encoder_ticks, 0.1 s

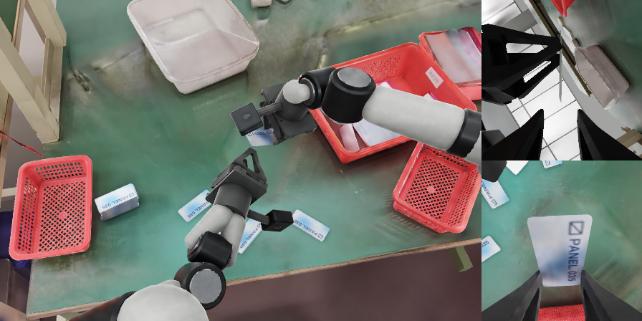R joints -50 38 -55 -112 -16 39 -71, 478 -33 183, 11 24 -96, 95 25 17, 34. L joints -17 62 -68 -139 -95 38 -22, 415 32 209, 89 -39 -23, 2 54 -84, 29. Camera 24 112 850, 52 -9 -85, -17 -98 0
1479,2482,1428,779,1862,2487,1239,34,1851,2755,1269,472,961,2485,1792,29

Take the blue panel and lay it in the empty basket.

1479,2482,1428,779,1862,2487,1239,0,1845,2727,1281,498,977,2476,1795,28
